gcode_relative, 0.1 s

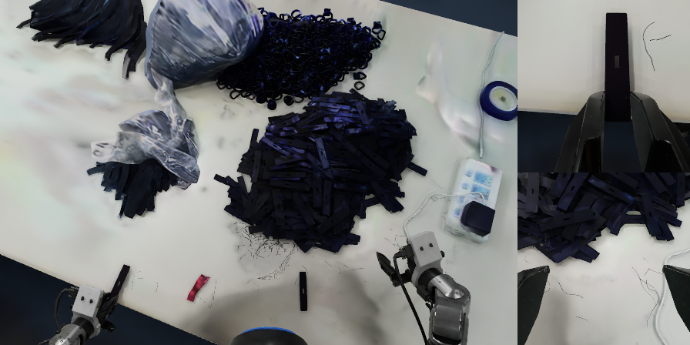R 290 -281 157, 72 29 -63, 35 -94 -2, 82. L 203 374 20, 69 -22 -69, -28 -96 2, 18. Camera 67 25 993, 44 0 -90, 1 -100 1

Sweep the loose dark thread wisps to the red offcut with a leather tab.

T2 G91 G1 X0.0 Y0.4 Z0.0 A0.0 B0.0 C0.0 S12.5
